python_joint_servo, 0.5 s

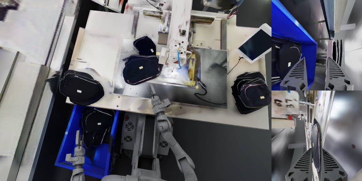R joints -75 -16 -37 -119 101 20 -42, 644 51 512, 88 38 -27, -25 -10 -96, 33. L joints 154 -8 -54 -122 -128 32 0, 190 572 393, 88 29 -38, 36 12 93, 83. Camera 289 110 1719, 24 5 -97, 15 -99 -1
right.servo_j([-1.312, -0.280, -0.643, -2.070, 1.757, 0.352, -0.740])
right.gripper.move(0.033)
left.servo_j([2.685, -0.137, -0.941, -2.135, -2.233, 0.562, 0.002])
left.gripper.move(0.083)

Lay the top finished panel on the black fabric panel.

right.servo_j([-1.293, -0.254, -0.669, -2.031, 1.738, 0.356, -0.715])
left.gripper.move(0.085)
